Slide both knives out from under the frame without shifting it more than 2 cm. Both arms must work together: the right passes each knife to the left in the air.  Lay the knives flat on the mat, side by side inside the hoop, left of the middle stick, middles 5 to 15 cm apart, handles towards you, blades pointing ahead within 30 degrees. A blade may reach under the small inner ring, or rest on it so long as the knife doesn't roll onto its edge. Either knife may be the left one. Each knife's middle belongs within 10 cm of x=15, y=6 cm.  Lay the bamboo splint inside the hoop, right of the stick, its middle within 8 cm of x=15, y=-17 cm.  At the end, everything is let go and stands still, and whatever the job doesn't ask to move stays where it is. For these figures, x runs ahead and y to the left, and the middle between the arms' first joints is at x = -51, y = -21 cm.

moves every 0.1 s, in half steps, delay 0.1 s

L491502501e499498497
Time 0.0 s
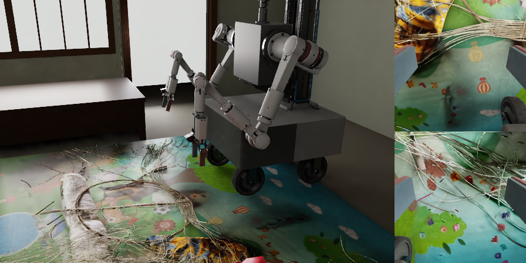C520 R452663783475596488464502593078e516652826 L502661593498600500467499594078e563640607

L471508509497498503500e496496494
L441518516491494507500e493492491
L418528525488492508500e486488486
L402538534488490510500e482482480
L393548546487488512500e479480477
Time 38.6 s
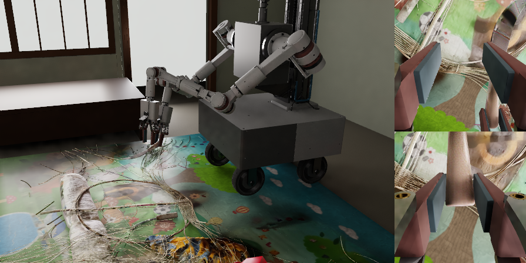C520 R451679690483590461419509557025e486638803 L444663665494599490416501555040e523606632

R516464451496488505490 L508466537503494499500
R502490488 L500492511e493488495
Le496492488
L500500496
hold
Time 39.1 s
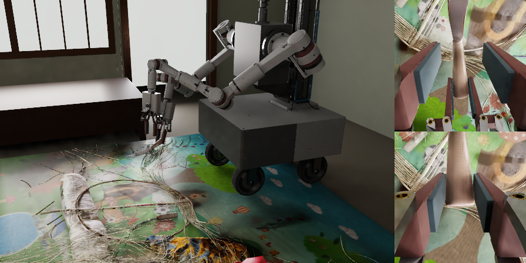C520 R454674684484589458415509552025e485635797 L445659670495600491415500553040e522604635

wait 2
L503538503500496500500e507516503
L512608507500490500500e526550505
L519620507500490500500e531556507
L516566504e518530504
L506516502
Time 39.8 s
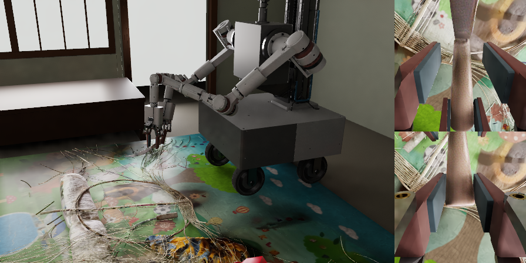C520 R454674684483589458415509552025e485635797 L448677671495600491412500548040e526611635

hold
hold
hold
L500500500500500500460
L500500500500500500460
L500500500500500500472
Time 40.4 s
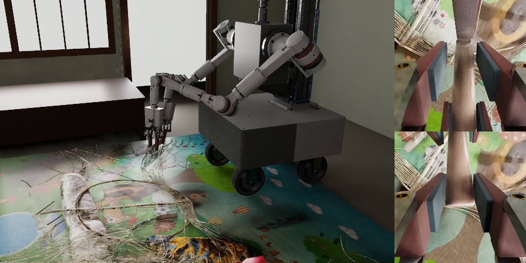C520 R454674684484589458415509552025e485635797 L448677671495599491412500548017e526611635

L500500500500500500483
L500500500500500500483
L501500498500500500483
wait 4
R502500501500500500520
R500500500500500500520
R500500500500500500518
hold
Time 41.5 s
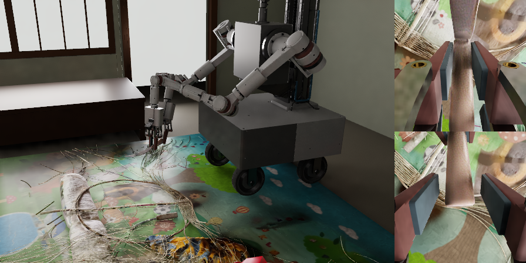C520 R454674684483589458415509552043e485636797 L448677671495599491412500548017e526611635

hold
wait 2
R516476525
R532450550
R517466534
R502492507
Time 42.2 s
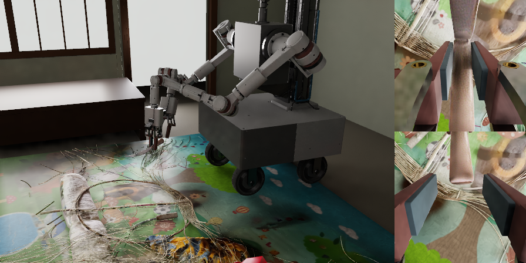C520 R458667690483589458415509552044e484636800 L448677671495599491412500548017e526612635

hold
hold
L497510490500502500490e502502494
L494542459499508502490e511514470
L492582418499512504490e525530439
L497616377496516505490e541542413
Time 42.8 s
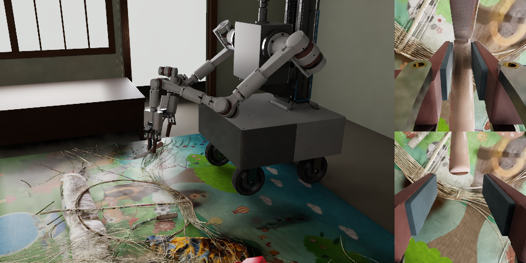C520 R458668690483589458415509552044e484636801 L446685664492599492415497552017e530615627

L506636346493522506490e556546395
L522644325493526506490e569544383
L539640314491528507490e579538380
L554630313487528506490e583528386
L565612326488528504490e581516398
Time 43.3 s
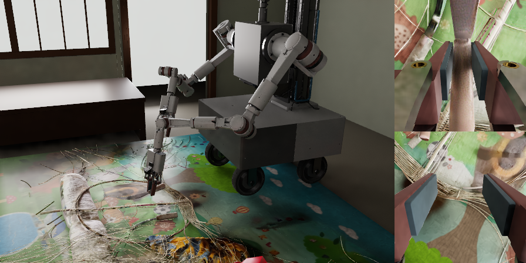C520 R458668690483589458415509552044e484636801 L451721620482598488431496573017e545624601

L565588349489524502490e573508414
L556562384491518501490e555502437
L537536430496510499490e533500463
L514514473e511500487
L502502494
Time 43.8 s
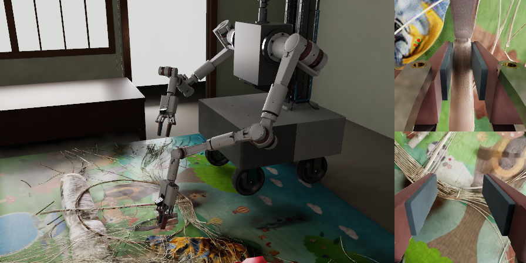C520 R458668690483589458415509552044e484636801 L463735594480597485442500582017e559625586

hold
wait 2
L500502500501500498490
L502504501501500496490
L500504500504500495490e502518524
L500504500504500495490e502524530
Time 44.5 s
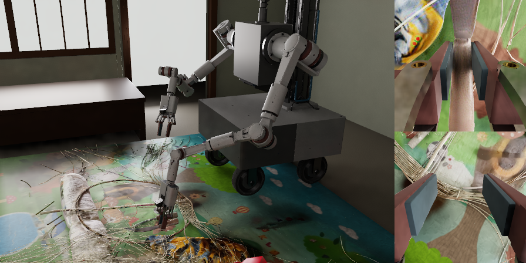C520 R458668690483589458415509552044e484636801 L462735594481597486443501582017e558626587

L500506504504498495490
L501506503505500493490
hold
L497502501503500497490e497510520
L500506500504500495490e494510523
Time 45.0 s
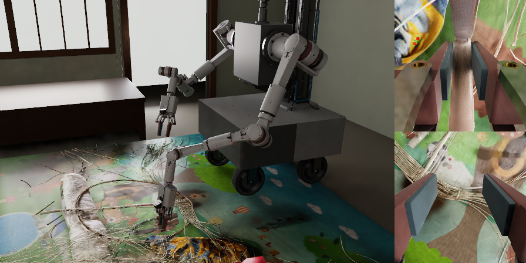C520 R458668690483589458415509552044e484636801 L463736594485598489443500582017e556627591

L500506504504498495490
L499504502504500495490
L500504500504500495490
L500504500504500495490
hold
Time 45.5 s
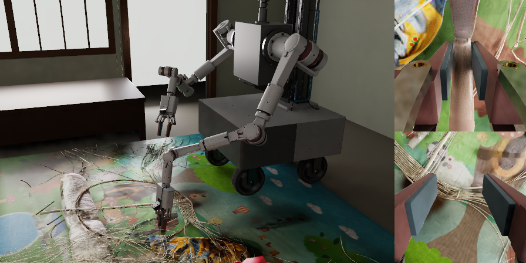C520 R458668690483589458415509552044e484636801 L463738594490599493443500582017e554628594

L497502501
L499504502
L500506500
L502506501501500498490
L502504501
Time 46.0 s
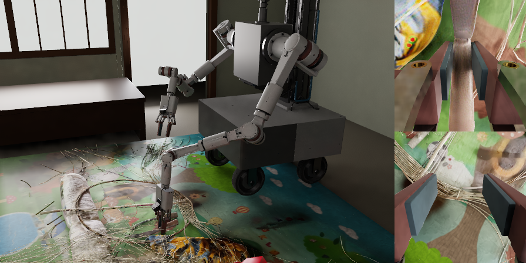C520 R458668690483589458415509552044e484636801 L463739594491599493443500582017e552627595

L499504502
hold
L500504500
L500504500
L500504500
